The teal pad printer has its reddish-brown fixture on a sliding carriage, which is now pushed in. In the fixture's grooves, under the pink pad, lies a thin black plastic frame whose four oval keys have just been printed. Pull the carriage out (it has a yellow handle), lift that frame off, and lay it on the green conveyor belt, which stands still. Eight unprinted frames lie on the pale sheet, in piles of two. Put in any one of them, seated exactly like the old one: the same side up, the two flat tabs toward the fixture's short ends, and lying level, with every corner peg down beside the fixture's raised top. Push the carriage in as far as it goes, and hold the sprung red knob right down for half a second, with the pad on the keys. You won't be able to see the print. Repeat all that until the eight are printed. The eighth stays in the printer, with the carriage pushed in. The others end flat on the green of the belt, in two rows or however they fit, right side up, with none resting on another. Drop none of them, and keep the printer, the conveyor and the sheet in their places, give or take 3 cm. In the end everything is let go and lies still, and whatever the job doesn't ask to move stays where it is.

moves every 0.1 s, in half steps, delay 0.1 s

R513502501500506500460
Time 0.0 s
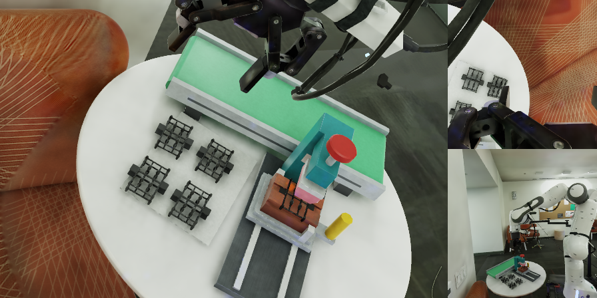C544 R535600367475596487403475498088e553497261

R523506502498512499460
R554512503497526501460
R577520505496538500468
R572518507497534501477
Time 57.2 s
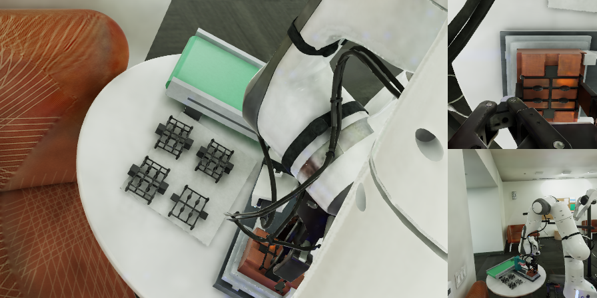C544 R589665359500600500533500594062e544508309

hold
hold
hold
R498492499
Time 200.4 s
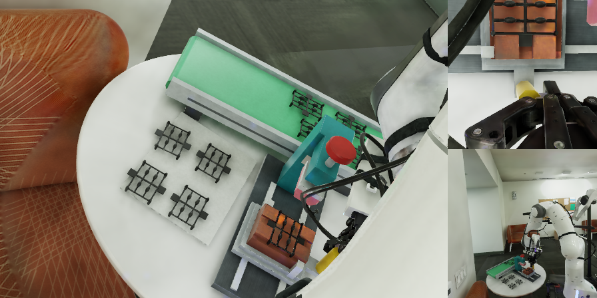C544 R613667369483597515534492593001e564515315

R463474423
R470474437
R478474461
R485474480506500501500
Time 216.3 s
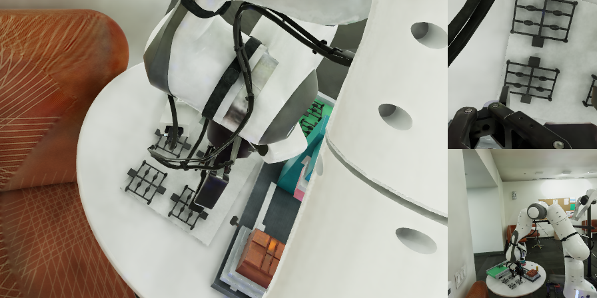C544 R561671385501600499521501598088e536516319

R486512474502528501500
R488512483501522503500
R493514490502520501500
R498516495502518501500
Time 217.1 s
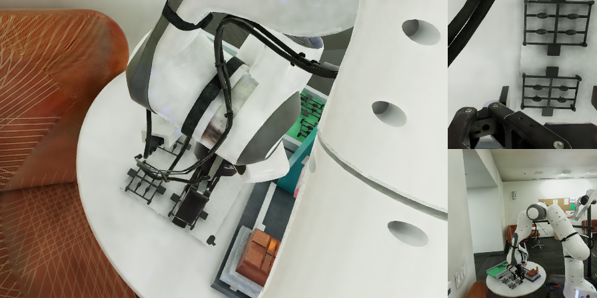C544 R558675381501600499533500594088e535517320

R504508500501510503500
R504504502501508503500
R505500504501508503500
R505500504502508501500
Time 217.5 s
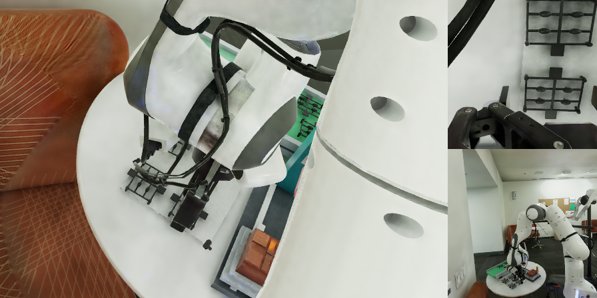C544 R559677380501600499534500594088e535518321

R505500504502508501500
R503500504502506501500
hold
hold
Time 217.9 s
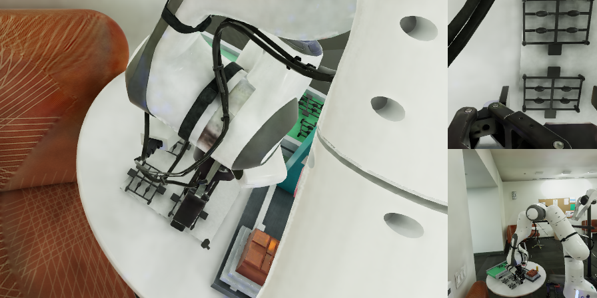C544 R559676381500600500536500593088e535518321

hold
hold
hold
hold
R500500500500500500460
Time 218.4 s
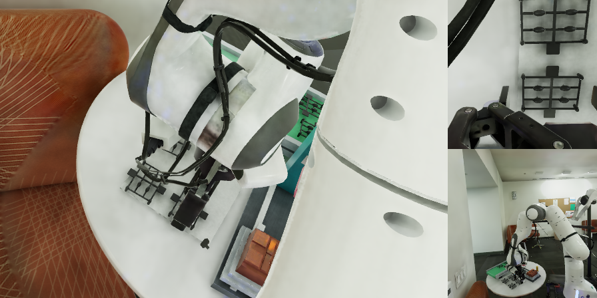C544 R559676381500600500537500593088e535518321

R500500500500500500460
R500500500500500500460
R500500500500500500460
R500500500500500500460
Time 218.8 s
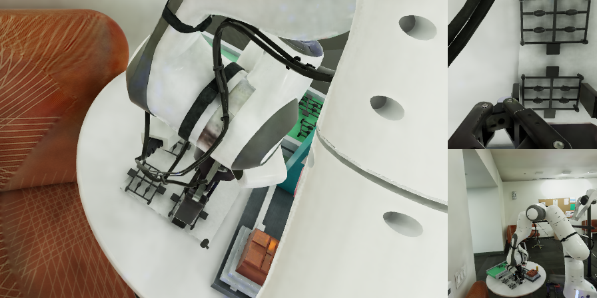C544 R559677381500600500537500593065e535518321

R500500500500500500460
R500500500500500500460
R500500500500500500460
hold
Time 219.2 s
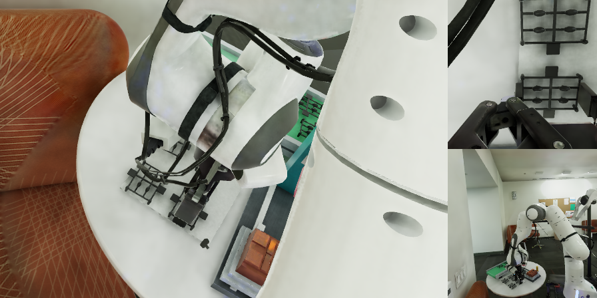C544 R559677381500600500537500593062e535518321

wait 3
R500492500
R499482497
R502464496
R503448495
R515418478
R525394456
R541384426496498505490
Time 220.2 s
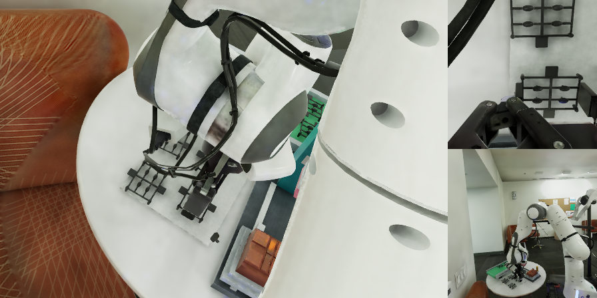C544 R562672383502600502537497593062e535515318

R553382406495498506490
R556408398494500508490
R554434399496500509490
R544456406496500509490
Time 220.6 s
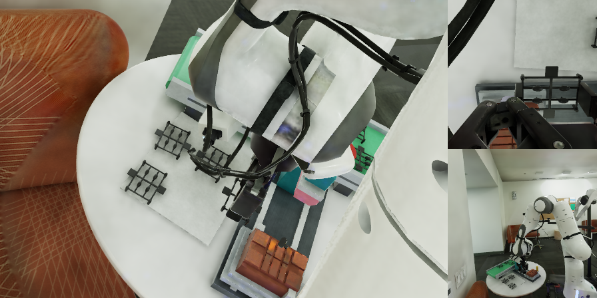C544 R574658375503600502536497593062e541506306

R541480418497498507490
R538496427497496507490
R535504439497494505490
R529506452497494505490
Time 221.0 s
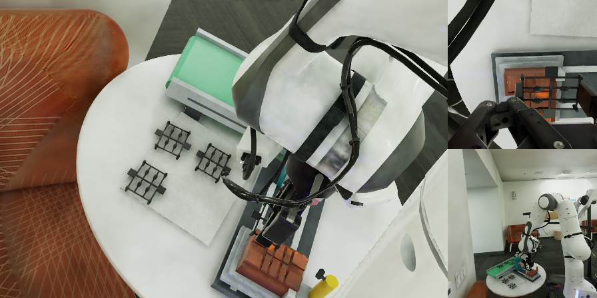C544 R583656365502600500537499593062e547503299

R519510465
R510514474
R506518478
R504522482
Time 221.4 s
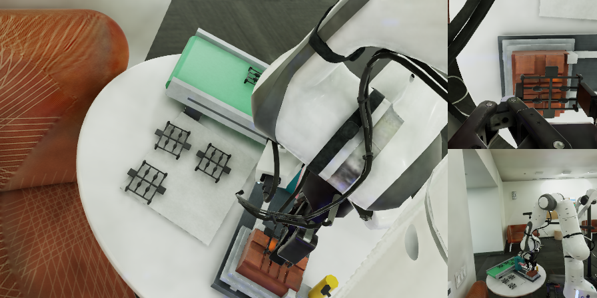C544 R587657361500600500536500593062e548503299

R503522484
R502524486
R499524488
R498522490
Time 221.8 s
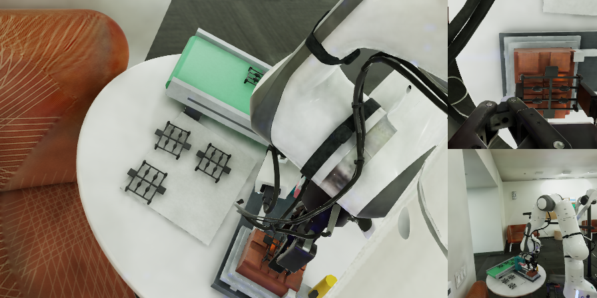C544 R588660359500600500536500593062e548504302

R499514493
R500508496
R500504496
hold
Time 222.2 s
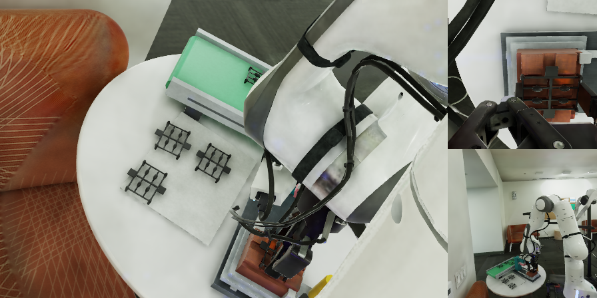C544 R588662359500600500535500594062e548505304

hold
hold
hold
hold
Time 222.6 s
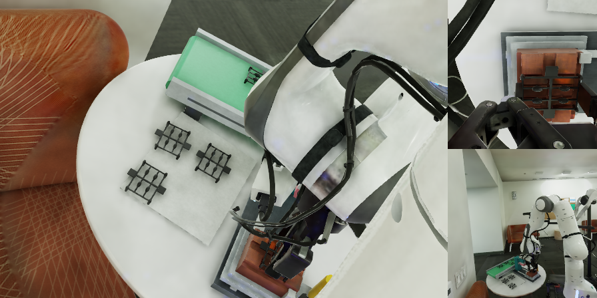C544 R588662359500600500535500594062e548505304

hold
hold
R501504498
R501506498
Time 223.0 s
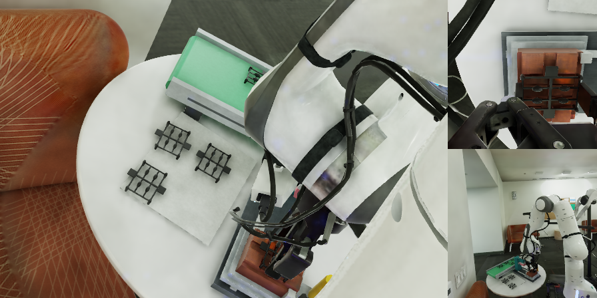C544 R588662359500600500535500594062e548505304

R503510499
R502512501
R503510504
R505506504
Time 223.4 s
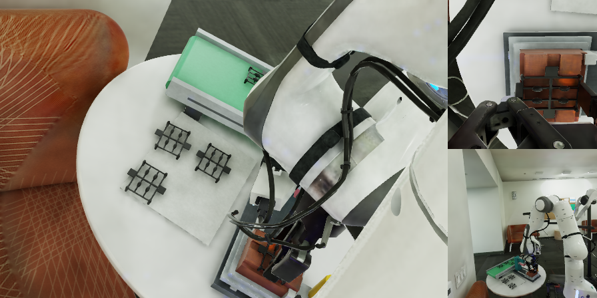C544 R588663358499600500535501594062e548506305

R504502506
R504500506
R504500506
R504500506
R503500504
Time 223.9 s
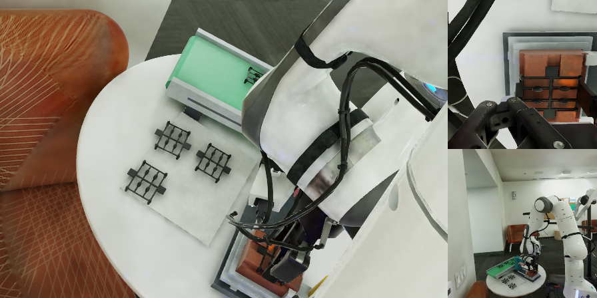C544 R588664358499600500535501594062e548506306

hold
hold
hold
hold
R500500500500500500523
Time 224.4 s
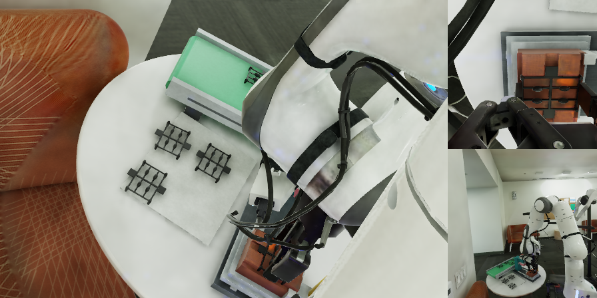C544 R588664358500600500535500594062e548506306

R500498500500500500523
R500500500500500500523
R498500499500500500516
R497490496500500500507
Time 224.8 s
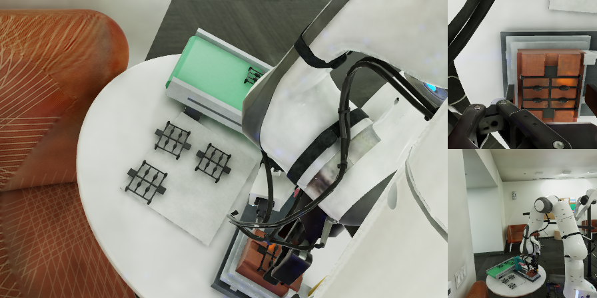C544 R588664359500600500535500594081e548506306

R497480492
R495464491502500501500
R493450490505500504500
R492436479508502511460
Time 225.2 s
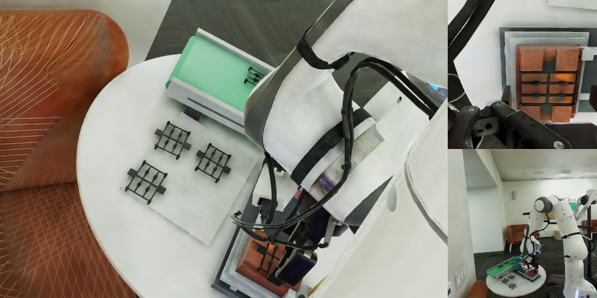C544 R590663359501600500534500594085e549506304

R493426463512502517460
R506438441514502522460
R513454425517500526460
R522470415519498526460
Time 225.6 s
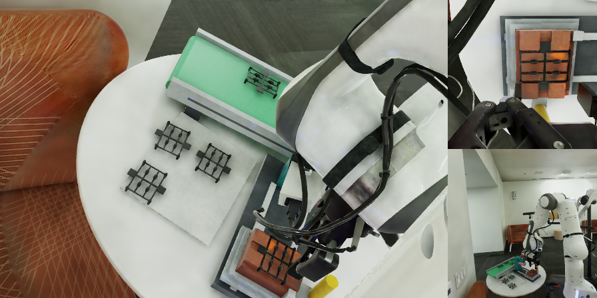C544 R594656356498600505534496594059e552502295

R527482413519498526460
R524498425517496526460
R520512439516496523464
R510532465512496517473
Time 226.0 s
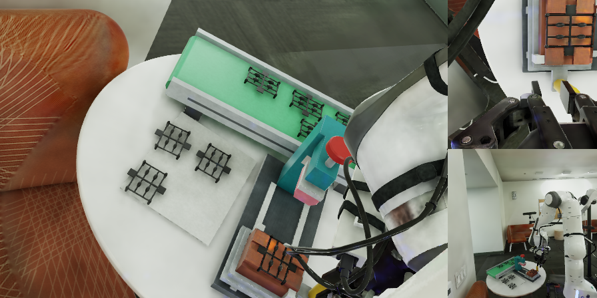C544 R602654343488598514535491593023e557500288

R505550485506496511482
R505562504499496506491
R506568516496496505500
R508554526494496504500
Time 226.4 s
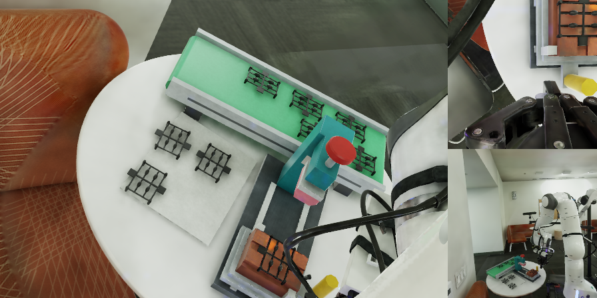C544 R603659340484597520535487593000e558502294

R512538532494498504500
R515520538
R514508542
R518502555
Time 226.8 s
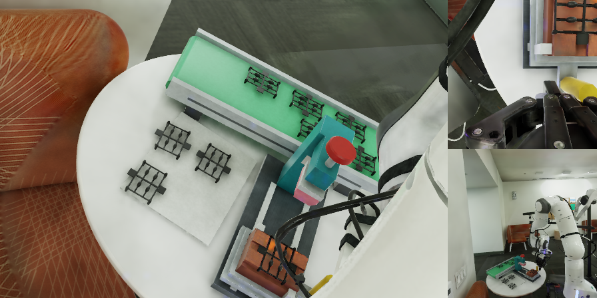C544 R605665345484597517533489594000e557507305

R520502567502504505500
R525502583
R530502596
R526502585
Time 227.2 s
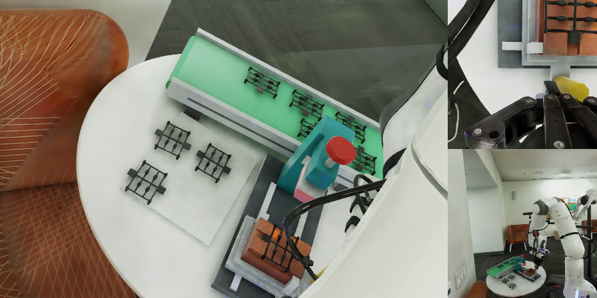C544 R608665353484597518533488594000e557510310

R524502580
R521502569496502505500
R518502561496502505500
R515500553496502505500
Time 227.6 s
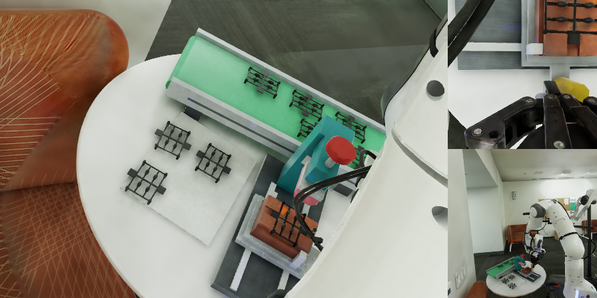C544 R612665364484597519533487593000e557514315

R509500537496502505500
R507500532496502505500
R506500529496502505500
R507498528496502505500
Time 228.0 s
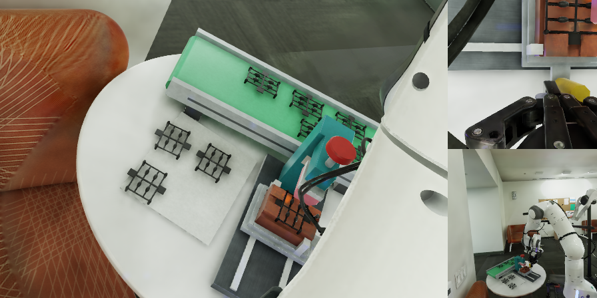C544 R614665369484597518533488593000e557516318

R505498527
R505498522
R503494521
R502488523
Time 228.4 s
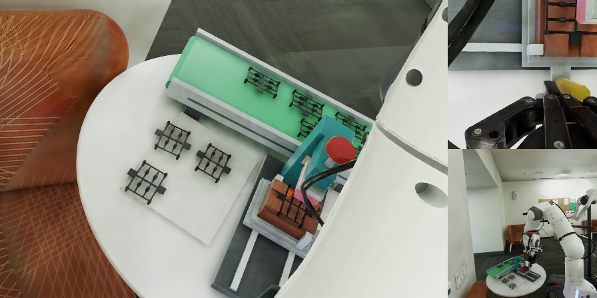C544 R615666372484597518533488593000e557517320

R501488521
R499488515
R499490513
R498492508
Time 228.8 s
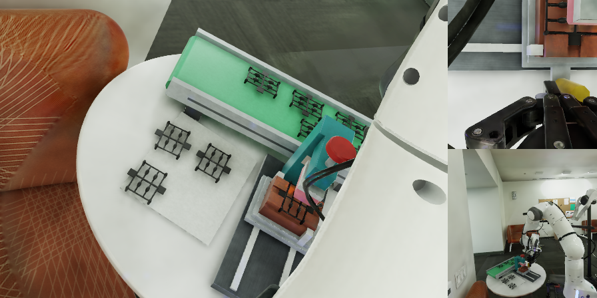C544 R616665374484597518533488594000e557518320

R498492508
R498492508
R499492506
R500494504
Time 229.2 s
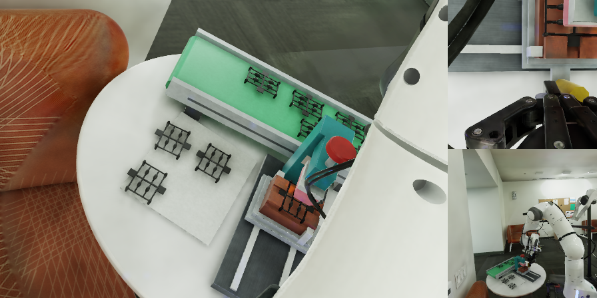C544 R615665374483597517534489594000e557518320

R501496503
R501496503
R501496503
R501496503
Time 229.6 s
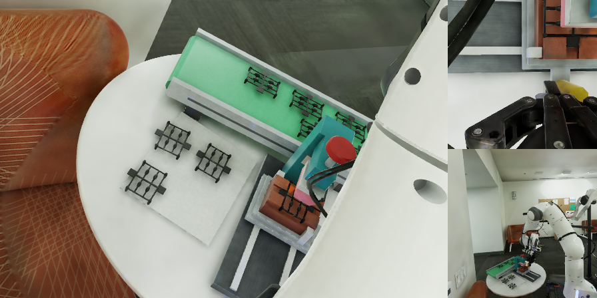C544 R615665375482597516534491593000e557518320

R501496503
R501496503
R501498503
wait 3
R497496492
R493494481
R488482468
R484472455
R481442456
R477418459
R471386467
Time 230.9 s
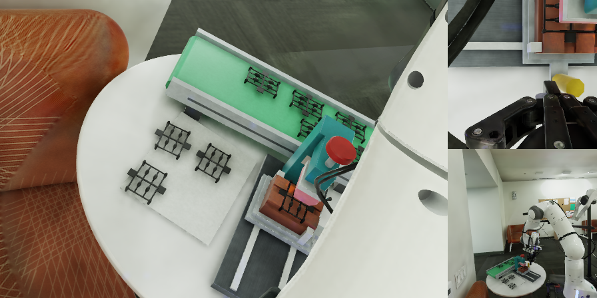C544 R617660373484597517534490593000e556515316

R464364472
R458354476504500506500
R456352477503502508500
R449368483504502511500
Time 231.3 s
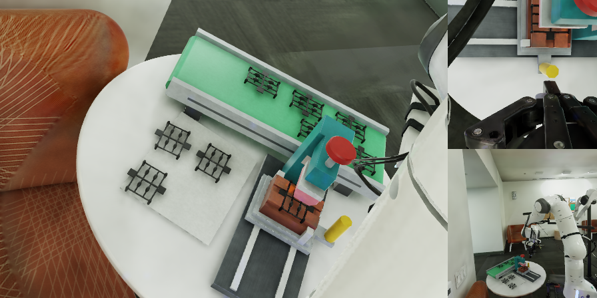C544 R619639373487598515534490594000e555505302

R443384489504500511500
R427418510504500511500
R414446528503498508500
R424476526499498506500
